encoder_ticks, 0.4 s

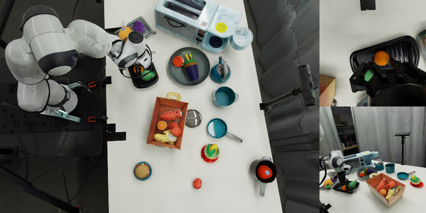R joints 1 21 20 -141 -19 157 37, 416 185 33, -7 -2 -100, -2 100 -2, 61. Camera 518 -342 1285, 1 23 -97, 100 -4 0
2054,2291,2277,441,1830,3837,2467,61

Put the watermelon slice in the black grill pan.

1990,2161,2358,432,1953,3727,2372,60
